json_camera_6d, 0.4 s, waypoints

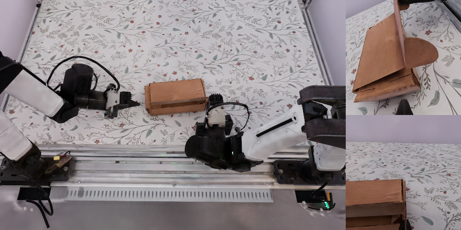R 108 -27 757, -8 -81 59, 100 -7 4, 0. L -116 -33 786, 91 8 41, -4 99 -11, 0. Camera 750, 2 -45 -90
{"right": {"position": [0.108, -0.027, 0.757], "rotation": [-0.011, -0.589, -0.808, 0.997, -0.069, 0.037], "gripper": 0.000}, "left": {"position": [-0.116, -0.033, 0.786], "rotation": [0.412, -0.088, -0.907, -0.041, 0.993, -0.115], "gripper": 0.000}}

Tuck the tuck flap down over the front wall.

{"right": {"position": [0.111, -0.019, 0.759], "rotation": [0.027, -0.544, -0.839, 0.999, -0.018, 0.043], "gripper": 0.000}, "left": {"position": [-0.104, -0.073, 0.733], "rotation": [0.547, -0.245, -0.800, 0.006, 0.957, -0.289], "gripper": 0.000}}
